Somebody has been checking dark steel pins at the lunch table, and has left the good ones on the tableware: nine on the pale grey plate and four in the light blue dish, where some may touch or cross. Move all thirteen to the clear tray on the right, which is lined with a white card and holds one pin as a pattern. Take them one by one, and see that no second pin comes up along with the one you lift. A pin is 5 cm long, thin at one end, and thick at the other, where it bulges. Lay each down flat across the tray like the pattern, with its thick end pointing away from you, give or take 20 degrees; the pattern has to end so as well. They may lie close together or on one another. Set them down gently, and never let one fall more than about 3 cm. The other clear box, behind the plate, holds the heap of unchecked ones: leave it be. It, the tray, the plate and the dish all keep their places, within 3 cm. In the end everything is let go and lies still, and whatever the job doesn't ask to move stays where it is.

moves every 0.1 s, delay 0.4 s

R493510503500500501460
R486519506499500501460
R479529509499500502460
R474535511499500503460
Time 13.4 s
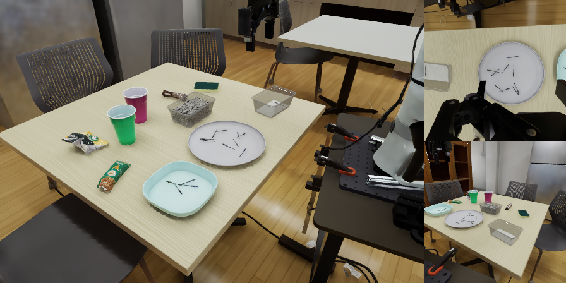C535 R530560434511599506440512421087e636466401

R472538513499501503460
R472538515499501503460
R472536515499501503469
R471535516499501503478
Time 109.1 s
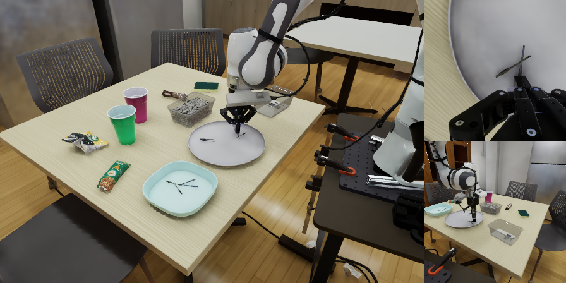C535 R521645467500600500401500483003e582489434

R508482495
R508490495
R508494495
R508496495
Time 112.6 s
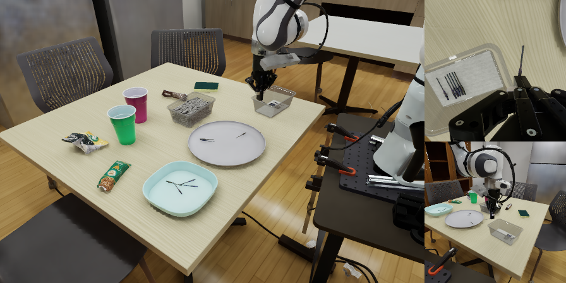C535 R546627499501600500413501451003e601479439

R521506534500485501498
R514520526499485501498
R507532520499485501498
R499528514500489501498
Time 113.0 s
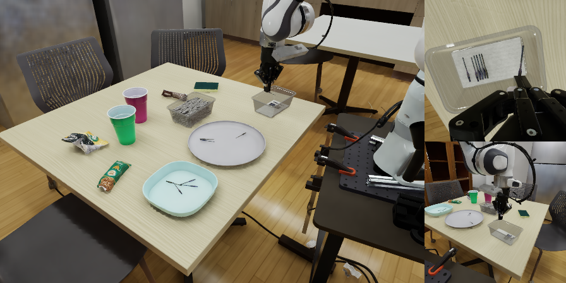C535 R554624510501600500420501440003e605479442

R494530511501492502498
R491528509501493502498
R491522508501495503498
R492520508501496503498
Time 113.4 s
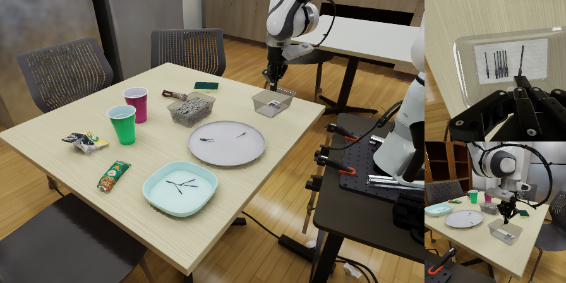C535 R560628515502600499426501432003e605481445

R493518509501497503498
R493517509501497503498
R493513509501497503498
R493512508501497503498
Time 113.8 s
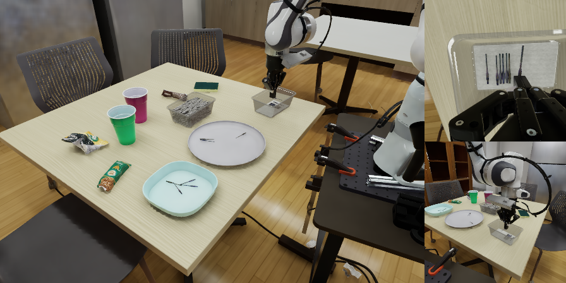C535 R560635515503600499429501429003e603485450

R493511508501498503498
R493511508501498503498
R493509508501498503498
R493509508501498503498
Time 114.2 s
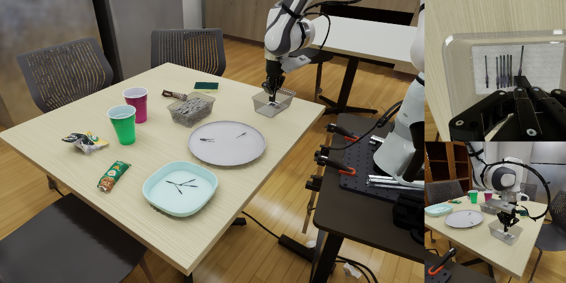C535 R560639515503600499430501429003e601487452

R493509508502498503498
R493508508502498503498
R494506507501498503498
R494504507501498503498
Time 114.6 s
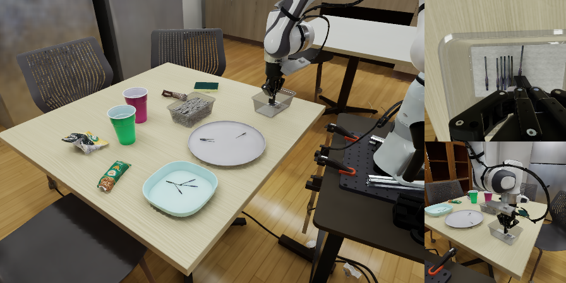C535 R560641515503600499430501429003e600489453

R494503507501498503498
R493502507501498503498
R493502507501498503498
R495502506
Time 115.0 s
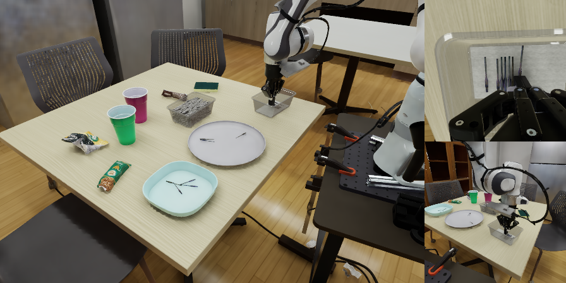C535 R560643515503600499430501429003e600490454

R497502504
R498502502
hold
hold
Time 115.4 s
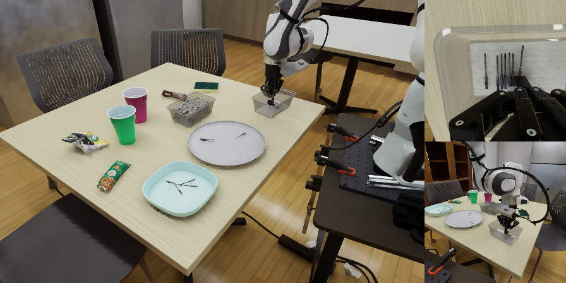C535 R558643516501600500431500428003e600490455

hold
hold
hold
hold
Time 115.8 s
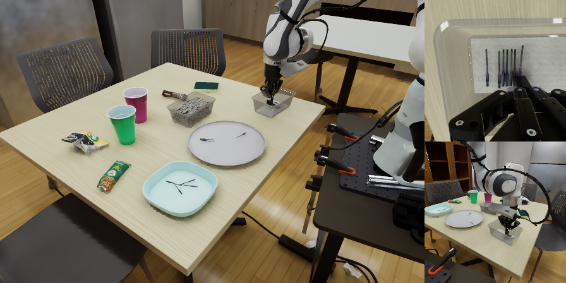C535 R558644517500600500432500427003e600491456

R501499499500500500514
R501499499500500500507
R501499499500500500506
hold
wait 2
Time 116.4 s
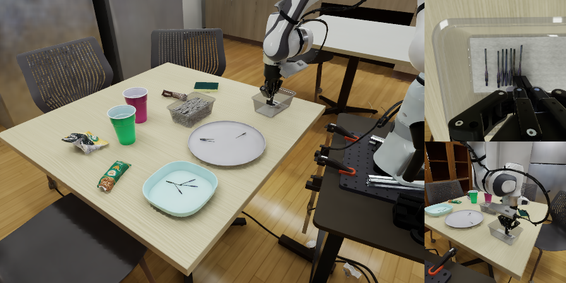C535 R558644517500600500432500427013e600491456

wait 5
R501486499
R501473499
R501460499500506499500
R502451496499512499500
R500449489499520499500
R498451483499525499500
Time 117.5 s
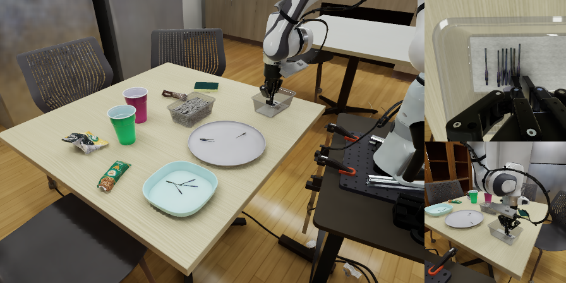C535 R558643518500600500432500427010e601490455

R493462472498527498506
R489472464498528498506
R486486459498529498500
R485496457498530498500
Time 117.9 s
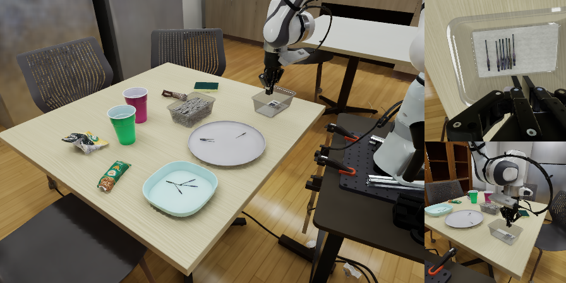C535 R556631519498600501424500435010e604484449

R485502457498530498500
R484505459499530499500
R483506462500530499500
R482506463500530499500
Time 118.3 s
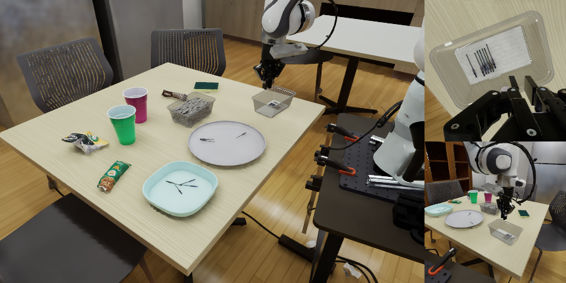C535 R551623509499600501408499460016e604479441

R482506463501530499500
R481505464501530500500
R481506464501530500500
R482506464500530500500
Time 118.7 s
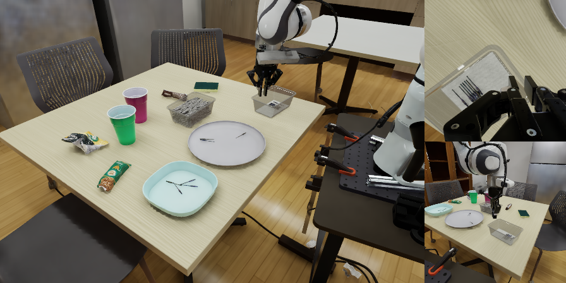C535 R545625496500600499401500488016e602478436

R482506464500530499500
R481506464500530499500
R481508465501530499500
R480510465501530500500
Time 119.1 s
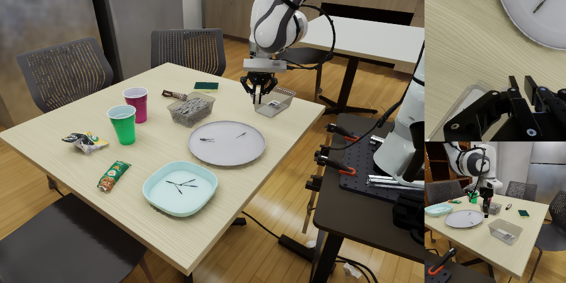C535 R539627487500600500401500512016e599478433

R482516467501530499500
R483521470500529499500
R489519481500521499500
R491522487501519499500
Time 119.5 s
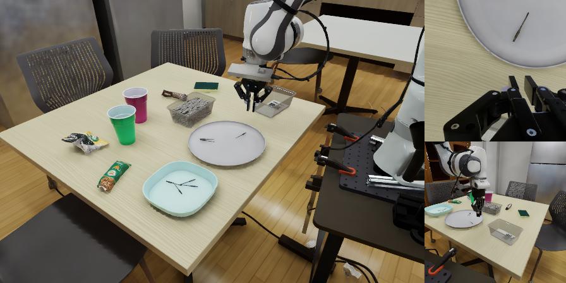C535 R533629475500600499408500540016e596478429

R492523492501518499500
R493521495501516499500
R494522496501513499500
R494521499501510499500
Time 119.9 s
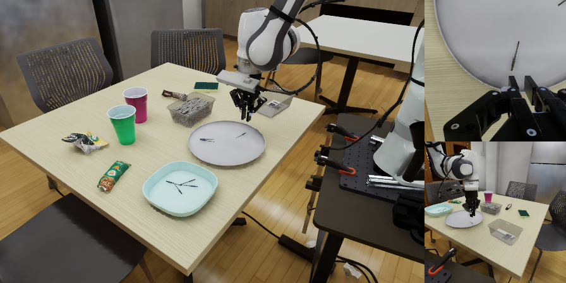C535 R528633465500600499421500562016e591480426

R494520501500509499500
R494516502500507499500
R493514502500505499500
R493514502501503500500
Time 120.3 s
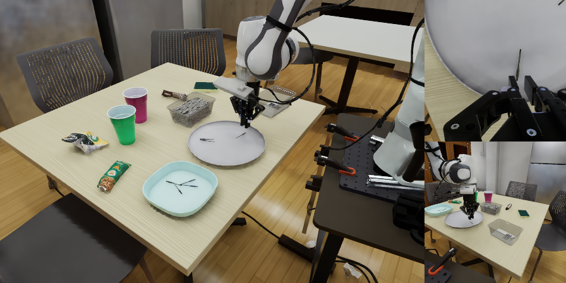C535 R528638463500600500430500571016e587482425

R493515501
R493513500
R493513499
R492513499
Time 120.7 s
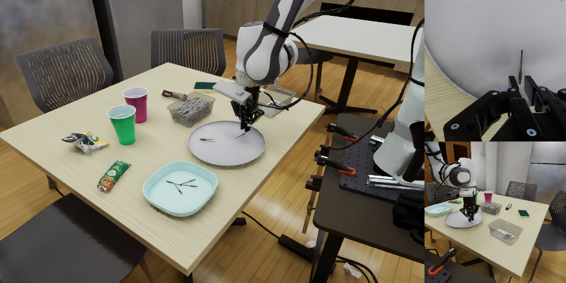C535 R528641463500600500433500574016e585484426

R492511498
R492509498
R492507499
R492506499
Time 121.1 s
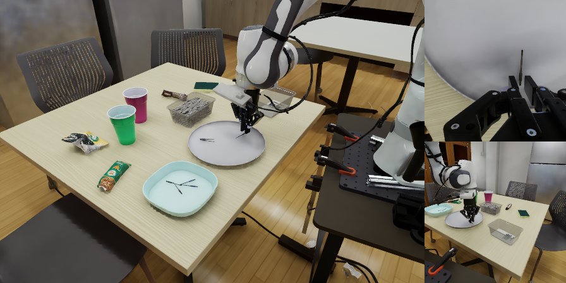C535 R528643464500600501433499574016e583485426

R493506499
R494505499
R496504499
R498503500
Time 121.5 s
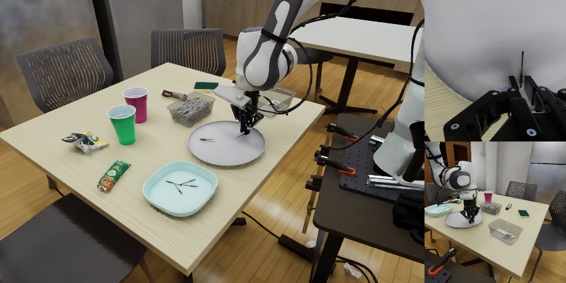C535 R528644464500600501433499574016e582486427

hold
hold
R501498500
R501498500
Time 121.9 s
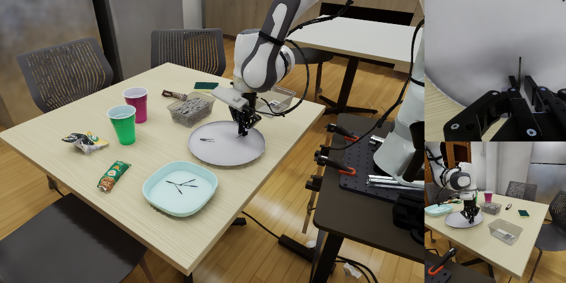C535 R526645463500600500434499575016e581487427

R501498500
R502498500
R501498500
R501498500
R501498499
R501498499
R501499499
R500499500
R500499500499500499484
R501499500499500499484
R501499500499500499487
hold
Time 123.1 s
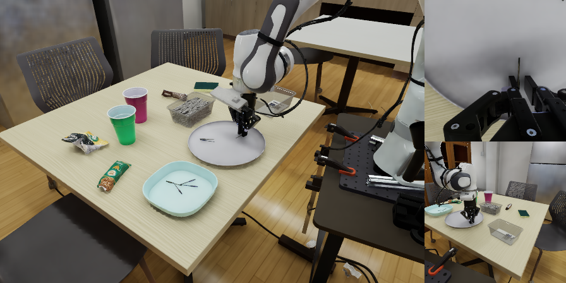C535 R526646464500600500434500575016e581488427

hold
hold
hold
hold
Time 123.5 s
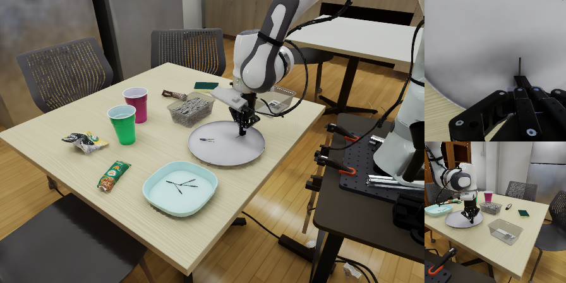C535 R526646464500600500434500575003e581487427

hold
hold
R500495500
R500489500
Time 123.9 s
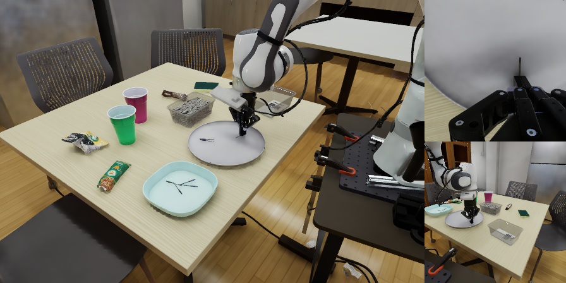C535 R526645464501600500434501575003e581487427

R500481500
R500475501
R502473501
R504472501
R506481500
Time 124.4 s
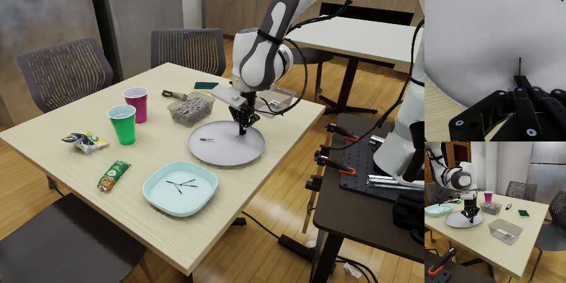C535 R526644463501600499434501575003e582486427

R507489499
R508496498
R508500499
R507501499
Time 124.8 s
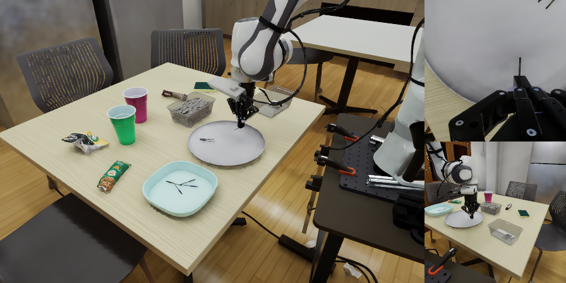C535 R524636464500600498434501575003e586483426

R506501500
R505500499
R502499500
R501499500
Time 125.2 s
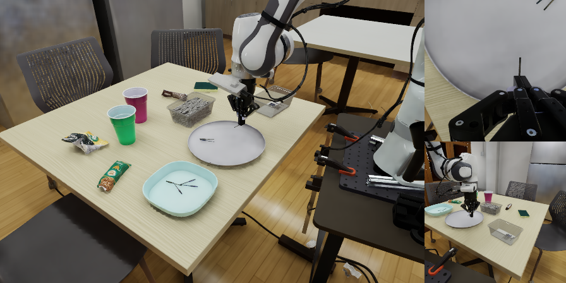C535 R525635464500600498434501575003e588482425

hold
hold
hold
R498501501
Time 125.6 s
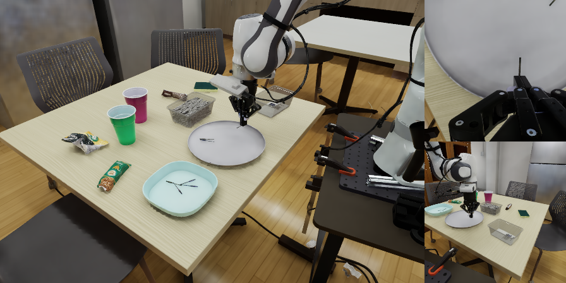C535 R526635463501600499434502575003e588481424

hold
hold
hold
hold
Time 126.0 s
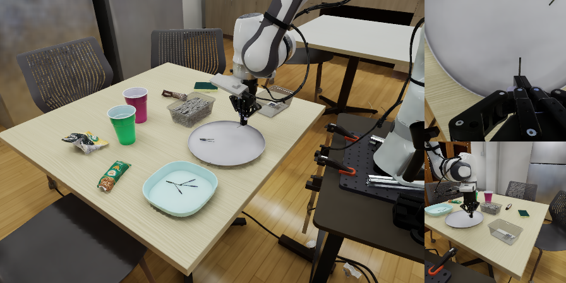C535 R526635463501600499434501575003e588481424

hold
R506498510500492500497
R512495519500485500497
R519493529500477500497
R523490534500473501497
R524488534499471501497
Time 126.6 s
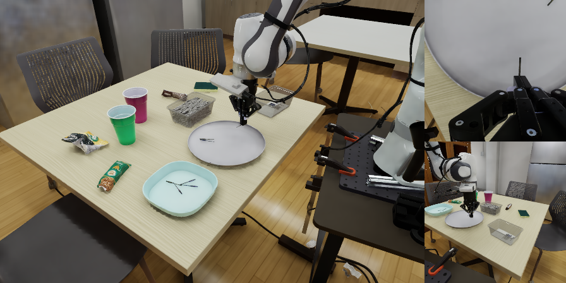C535 R526635464501600500433501575003e588481424

R523486532499470501497
R522486529499470500497
R522486528498470500497
R522487527498470499497
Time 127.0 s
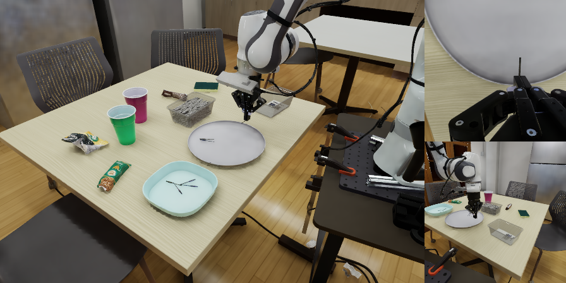C535 R531634472501600501420500560003e590481427

R523487527497469499497
R523487528497469499497
R522486529497469499497
R521486530498469499497
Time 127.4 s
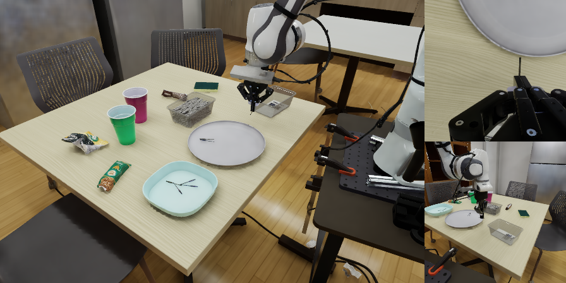C535 R538630484500600502405499532003e596479431

R520486531498469499497
R520486531498469499497
R520487531498470499497
R520488532497470499497
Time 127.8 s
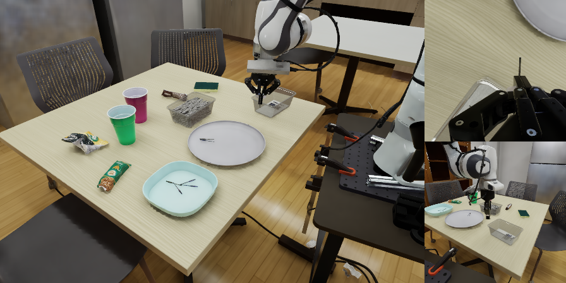C535 R545627493500600502400499503003e600478435

R520489532497469499497
R518497532497469499497
R517505531498469499497
R513519525498469499497
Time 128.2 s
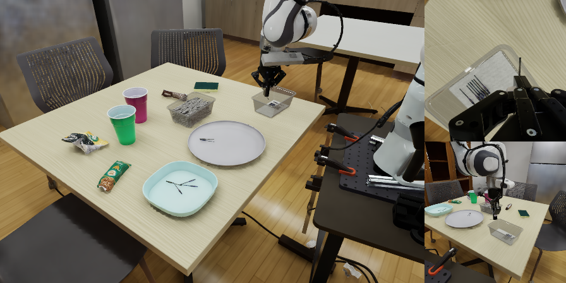C535 R551625501499600502402500478003e604477437

R508531520498469498497
R502538514498474499497
R497539511498479500497
R495532509499486500497
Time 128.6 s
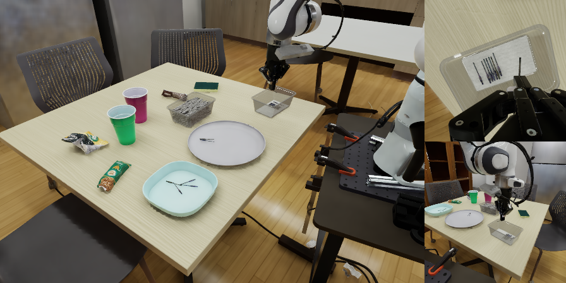C535 R558623510499600502413500451003e606478440

R494527509499491501497
R494522509499494501497
R494519508499496501497
R495515508500497501497
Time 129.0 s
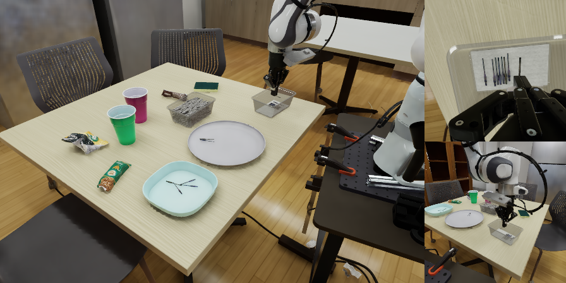C535 R560633512501600501428501431003e604482447

R495514508
R496513508
R496513507
R496512507
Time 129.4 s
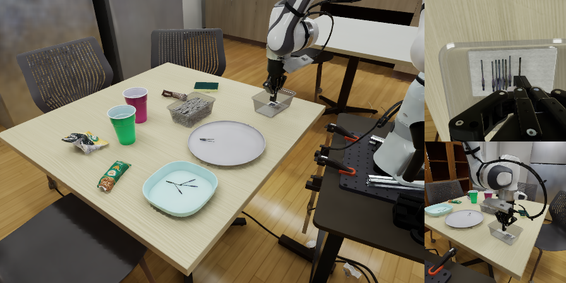C535 R560638512501600500430501429003e602485450

R496512507
R496512508
R496510508
R496508508
